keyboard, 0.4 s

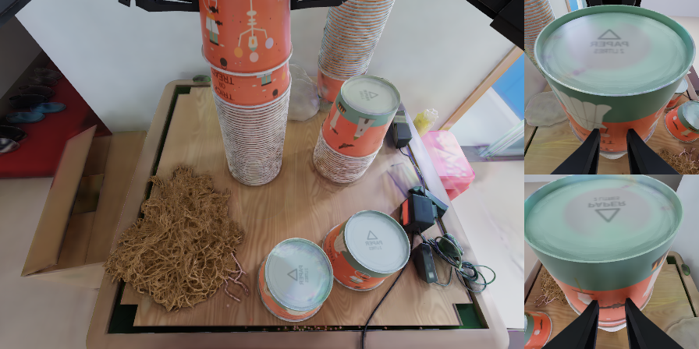R 49 167 428, -86 52 -3, -3 2 100, 25. L -103 162 413, 86 50 6, 8 -1 -100, 25. Base. Camera 609, 0 85 52, 100 0 0

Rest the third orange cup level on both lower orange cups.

R> r91 s6 i1 q1 L> a1 r88 s3 i1 j1 x1
